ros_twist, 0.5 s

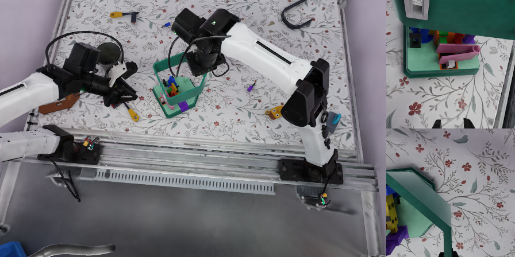R 275 -20 149, 22 7 -97, 46 -89 4, 5. L 188 198 100, 11 -73 -68, -87 -40 28, 18. Camera -154 -21 854, 31 2 -95, 8 -100 1

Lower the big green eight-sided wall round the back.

right_twist: {linear: {x: 0.004, y: 0.018, z: -0.007}, angular: {x: 0.01, y: 0.00, z: 0.09}}
right_gripper: {position: 0.000}
left_twist: {linear: {x: 0.000, y: 0.000, z: 0.000}, angular: {x: 0.00, y: 0.00, z: 0.00}}
left_gripper: {position: 0.018}
